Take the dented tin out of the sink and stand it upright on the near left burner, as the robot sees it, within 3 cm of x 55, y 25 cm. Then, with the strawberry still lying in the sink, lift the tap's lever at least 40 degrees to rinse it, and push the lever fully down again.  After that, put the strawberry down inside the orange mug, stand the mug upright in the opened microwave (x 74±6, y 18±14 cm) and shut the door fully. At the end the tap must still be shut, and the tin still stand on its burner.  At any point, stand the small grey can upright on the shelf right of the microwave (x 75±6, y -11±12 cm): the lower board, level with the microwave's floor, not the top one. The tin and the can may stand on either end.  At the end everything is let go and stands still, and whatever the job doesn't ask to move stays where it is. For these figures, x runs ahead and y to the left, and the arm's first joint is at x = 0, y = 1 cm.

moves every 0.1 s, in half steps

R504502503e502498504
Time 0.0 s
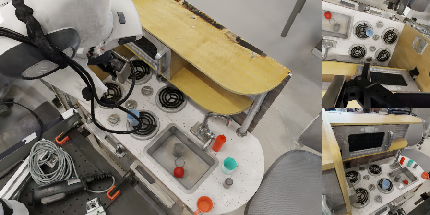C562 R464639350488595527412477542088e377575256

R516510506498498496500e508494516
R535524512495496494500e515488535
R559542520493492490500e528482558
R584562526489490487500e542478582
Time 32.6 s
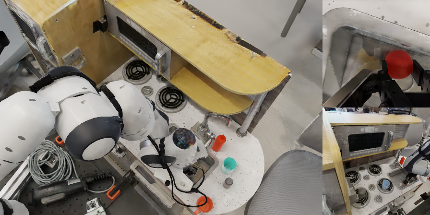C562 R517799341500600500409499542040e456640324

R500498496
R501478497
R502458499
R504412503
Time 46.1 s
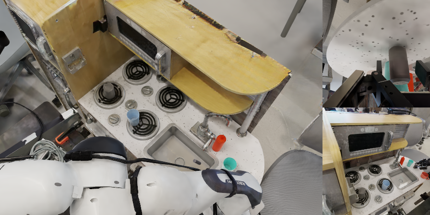C562 R560779326508574567401500513055e470649285

hold
hold
R496498500
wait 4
R497498499498498501460
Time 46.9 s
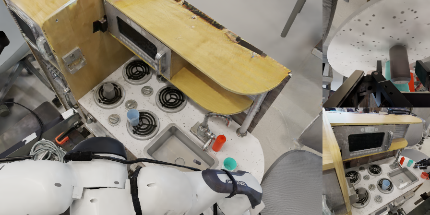C562 R560779326509574567401500513053e470649285

R497500499498498501460
R497500499498498501460
R497500499498498501460
R497500499498498501467
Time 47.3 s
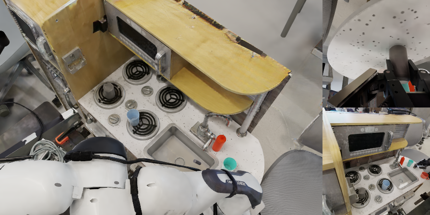C562 R560779326509574567401500513027e470649285

R496500500498498501473
R496500500498498501473
R496500500498498501473
hold
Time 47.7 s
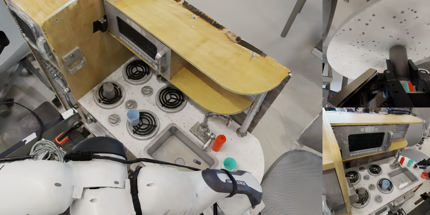C562 R560779326508574567401500512027e470649285

hold
hold
hold
R497480495
R497460490
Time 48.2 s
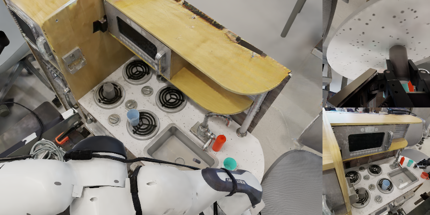C562 R560779326508575566401500512027e470647285

R492416488
R485380487503502501490
R466358503503506501490
R444350518503508501490
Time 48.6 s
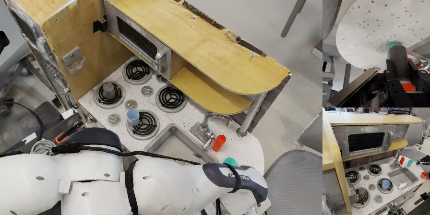C562 R561765325509575565401501513027e468636285

R420358541503514501490
R403368561503520501490
R390378571500522500490
R385382574497522499490
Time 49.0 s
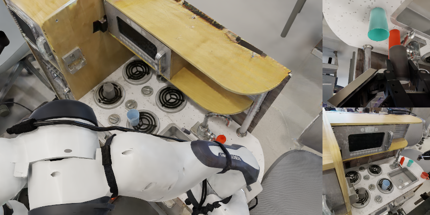C562 R550746334514574566402499522027e460614287

R388382570497522499490
R390380567498522496490
R400382569498526496490
R408384572498528496490
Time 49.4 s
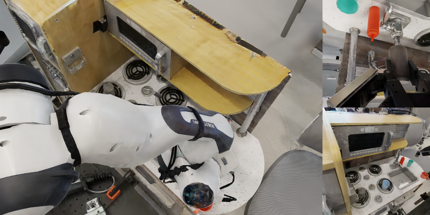C562 R536730347521574564406498533027e448597292

R420392583498532496490
R433398595499536498490
R452412608499540498490
R471424614499540498490
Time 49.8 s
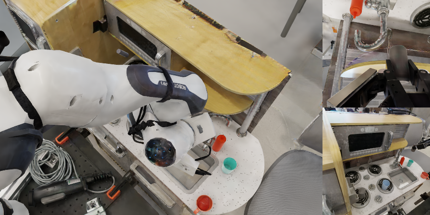C562 R526716362532575558413500549027e436588297

R502454615500534500490
R533476613502526499490
R564502604502518499490
R583526597502512499490
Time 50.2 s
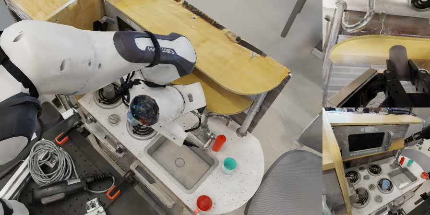C562 R525710376538575554418501557027e434588303

R576544574503510501490
R564552553501508502490
R547546533500506500490
R537532522
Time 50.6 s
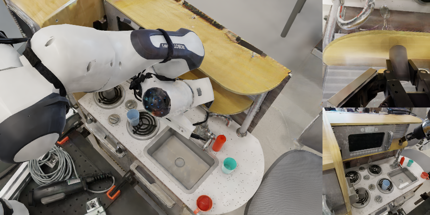C562 R531715384539575554419499559027e441596308

R528516517
R525506515
R520504513
R519504511
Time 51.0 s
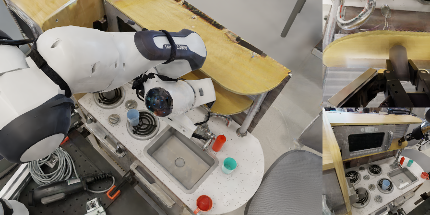C562 R533717385539575554419499559027e442598309

R516506510
R513506509
R510506506
R506504504
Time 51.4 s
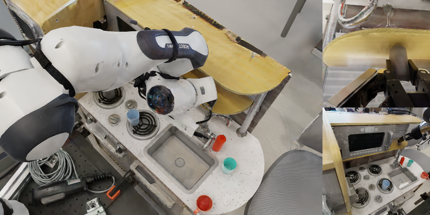C562 R535717386540575553420500560027e443599310

hold
hold
R497496499
R497496499
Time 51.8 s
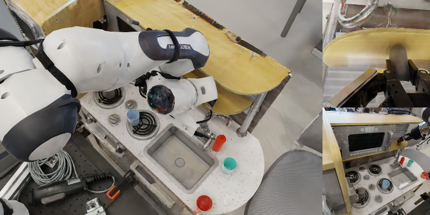C562 R535718386540574553420500560027e443600310

R497498499
R498498496
R498498496
R498498496
R498498496
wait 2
R497498499
R496498500
R496498500
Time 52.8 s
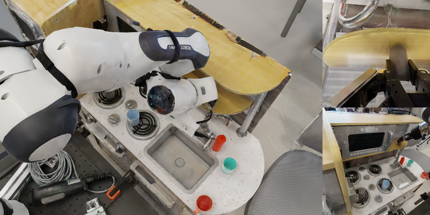C562 R535718386540574553420500560027e444600310

R496498500500500500523
R497498499500500500523
R497498499500500500523
R497498499500500500516
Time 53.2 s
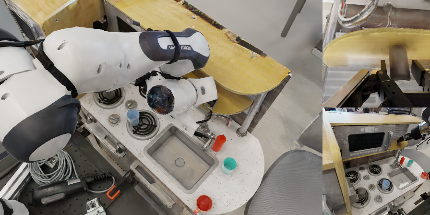C562 R535718386540574553420500560043e444600310

R497498499500500500507
hold
hold
hold
hold
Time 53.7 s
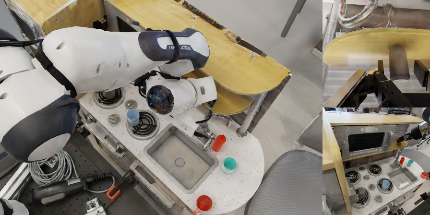C562 R535717386541574553420500560050e443599310

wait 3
R491494486497500504500
R480486472495500504500
R460476455491498509500
R443466443486498511500
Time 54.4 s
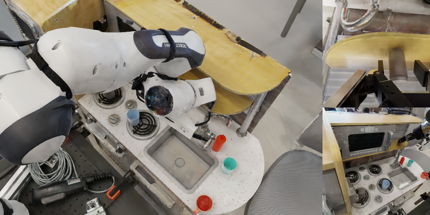C562 R533717383539576552420501559050e442598308

R435464440485498514500
R415466454481494516500
R399470467479490517500
R396476478480490519500
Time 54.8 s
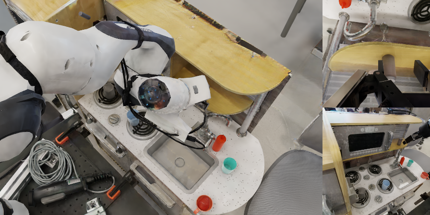C562 R523712376532583545417502555050e433588305

R389478492480488519500
R388480499478486519500
R394482505478486519500
R399474516477494518500
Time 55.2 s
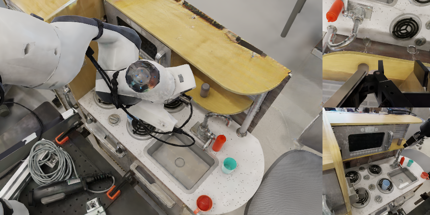C562 R510710375523589538413501549050e422582305

R407466528477502516500
R423464529480506514500
R432448549482518513500
R441434562482528513500
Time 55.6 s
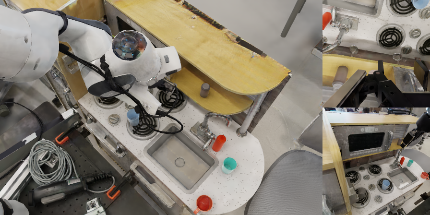C562 R496705381515595527414499550050e413578304

R455426577481536511500
R468422589483540511500
R497448581487534506500
R522474567489524501500
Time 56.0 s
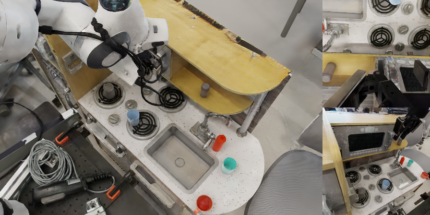C562 R488695391512597520422497563050e408577303

R537498549490516498500
R545516538490512498500
R543522534490508498500
R541522533492506497500
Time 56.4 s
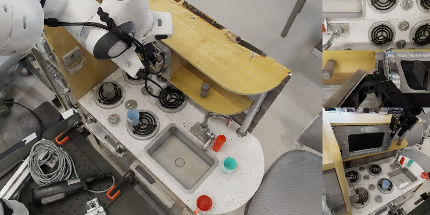C562 R491694396512598518426497567050e410578307

R536518533494504496500
R534516533494504496500
R531514532495504498500
R530514530495504498500
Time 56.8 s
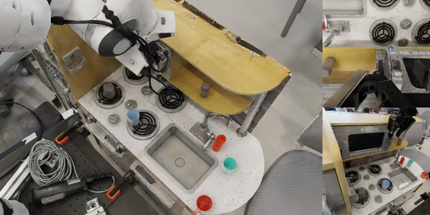C562 R493696398513598517426498567050e411580310

R526512525
R521510521
R520508517
R517506516
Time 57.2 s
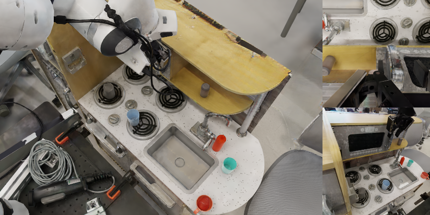C562 R494696399513598516426499567050e412581312

R517506516
R517506516
R516506514
R512506512
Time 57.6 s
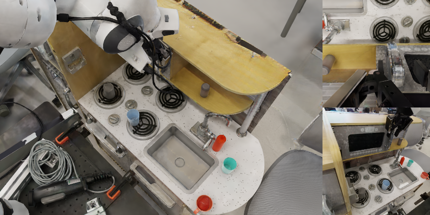C562 R495697400513598516427499568050e413582313

R509504505
R504500500
hold
R498496496
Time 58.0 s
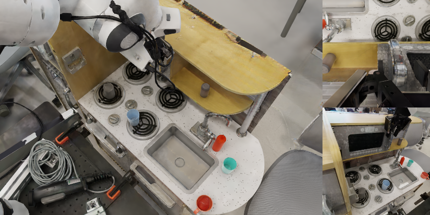C562 R497698401514598514427500568050e413583315

R496496497
R495498498
R495498498
R495498498
R495496498
R496496497
R496496497
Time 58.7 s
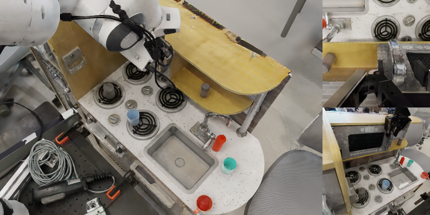C562 R496697401514598514427500568050e413583315

R496498497500500500460
R496498495500500500460
R496500495500500500460
R496500497500500500462
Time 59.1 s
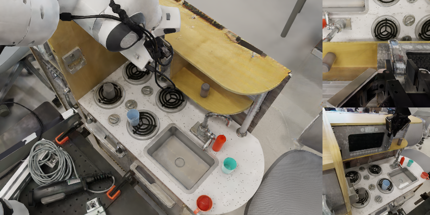C562 R496697401514598515427500568026e413583314

R496502497500500500472
R496502497500500500478
R496502497500500500478
R499502498500498500478
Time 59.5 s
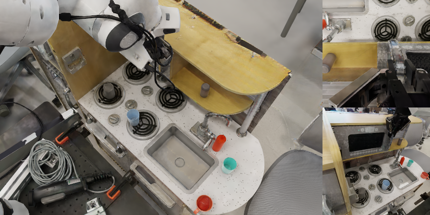C562 R496697401514598514427500569023e413582314

hold
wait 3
R485502487500506500490
R470502475499514503490
R447502459497526504490
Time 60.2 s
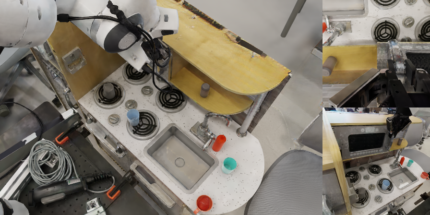C562 R494697399514598514429500571023e412581313

R428502448495536504490
R426502449495536504490
R416502452495538507490
R413500454495540507490
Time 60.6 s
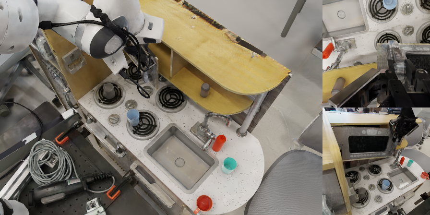C562 R484697392514599509443500582023e408578307

R415500459495538507490
R411500463495540509490
R406500466495542509490
R413500471495538509490
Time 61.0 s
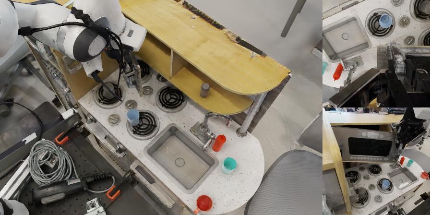C562 R472697387511599505459500591023e403575300

R409500478497540508490
R406500481497542508490
R412500485497540508490
R408500489497540508490
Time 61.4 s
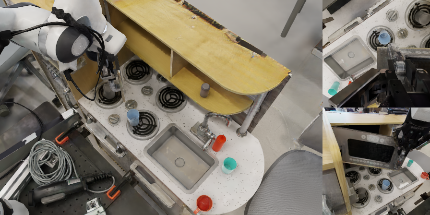C562 R460697384508600502475500597023e400573295

R406498495498542510490
R414498497497538508490
R411498504498540510490
R412498507498540510490
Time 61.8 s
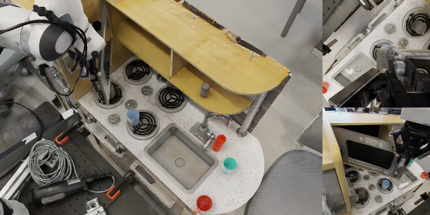C562 R447697384506600501492500600023e398572292

R413498509499540512490
R435498507499530512490
R444498509501528511490
R452498510500526509490
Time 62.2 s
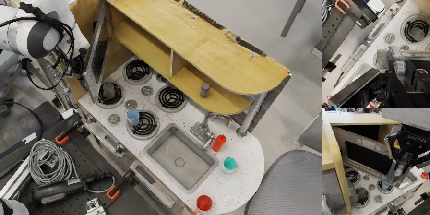C562 R437697385503600500506500600023e396571290

R452498512500524509490
R454498511500524509490
R461498510500520509490
R465498510500520509490
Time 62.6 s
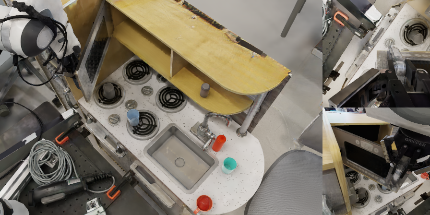C562 R432697386502600500514499599023e395571290

R469498509500518509490
R469498509500518509490
R469498509500518509490
R472498507500516509490
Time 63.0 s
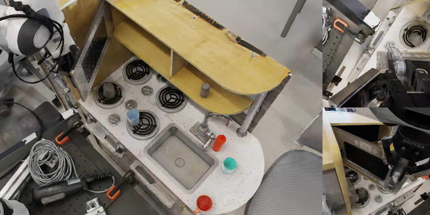C562 R429697387501600501518499598023e395571290

R478498506499514507490
R482498504499512507490
R484498503499510507490
R486498503499510507490
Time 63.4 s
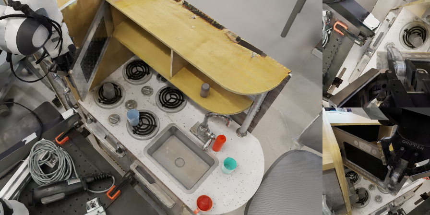C562 R428697387501600501520499598023e395571290

R486498503499510507490
R490496503498508505490
R494496501497504504490
R497496499
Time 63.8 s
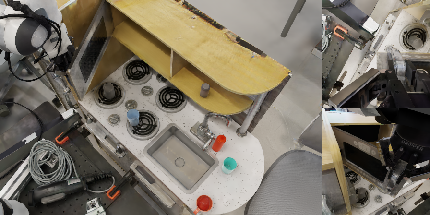C562 R427697388499600501523499597023e395571290

R497496499
R497496499
R497496499
R497496499
R497496499
R497496499
R497496499
R497496499
R497496499
R497496499497504504540
R497496499497504504540
R497496499497504504540
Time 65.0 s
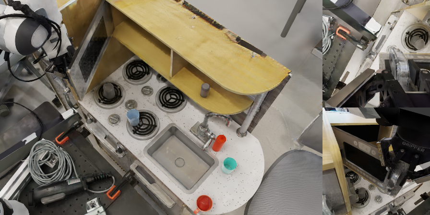C562 R426698387498600500523501597036e395571290

R501494506501502502540
R503492512503500501536
R503494512503500501527
R505494511502500499518
